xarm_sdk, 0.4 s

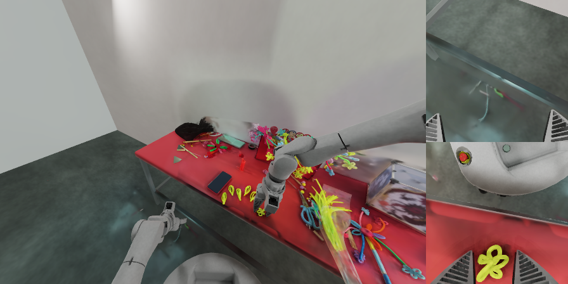R 392 -215 21, 0 1 -100, 32 95 1, 46. L 438 245 -195, 50 3 -87, 2 -100 -2, 119. Base. Camera 46 28 646, 83 1 -55, 3 -100 3
right.set_servo_cartesian([392.3, -214.8, 21.3, 179.7, -0.4, 161.4])
right.set_gripper_position(328)
left.set_servo_cartesian([437.8, 245.1, -194.7, -178.5, -30.0, 0.2])
left.set_gripper_position(844)
base.move(0.0, 0.0, 0.0)

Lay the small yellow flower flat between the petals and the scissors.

right.set_servo_cartesian([392.6, -215.1, 18.5, 179.7, -0.2, 161.5])
right.set_gripper_position(333)
left.set_servo_cartesian([438.0, 245.1, -194.7, -178.5, -30.0, 0.2])
